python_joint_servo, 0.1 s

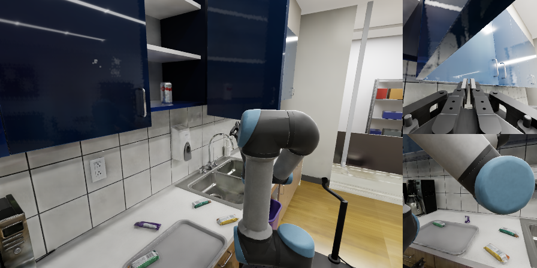R joints -243 -91 135 -254 -77 10, 366 -302 535, 58 -66 48, -73 -68 -4, 5. Camera -75 666 727, 56 -80 -23, -82 -57 0
arm.servo_j([-4.242, -1.585, 2.359, -4.429, -1.345, 0.174])
arm.gripper.move(0.005)

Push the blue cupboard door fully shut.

arm.servo_j([-4.316, -1.480, 2.231, -4.674, -1.203, 0.360])
arm.gripper.move(0.000)
